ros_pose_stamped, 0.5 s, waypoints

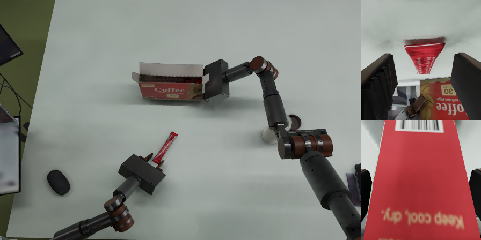R 644 -95 76, 2 70 -71, -100 0 -2, 71. L 360 63 27, 64 -39 -67, 53 85 2, 44. Camera 79 -39 1191, 36 1 -93, 1 -100 0
right_pose: {position: {x: 0.6438, y: -0.0947, z: 0.0758}, orientation: {x: -0.655, y: 0.652, z: 0.262, w: 0.277}}
right_gripper: {position: 0.0711}
left_pose: {position: {x: 0.3603, y: 0.0627, z: 0.0270}, orientation: {x: 0.258, y: 0.875, z: -0.104, w: 0.395}}
left_gripper: {position: 0.0436}

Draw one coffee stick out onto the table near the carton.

right_pose: {position: {x: 0.6459, y: -0.1077, z: 0.0862}, orientation: {x: -0.655, y: 0.652, z: 0.262, w: 0.277}}
right_gripper: {position: 0.0715}
left_pose: {position: {x: 0.3555, y: 0.0666, z: 0.0396}, orientation: {x: 0.258, y: 0.876, z: -0.104, w: 0.394}}
left_gripper: {position: 0.0439}
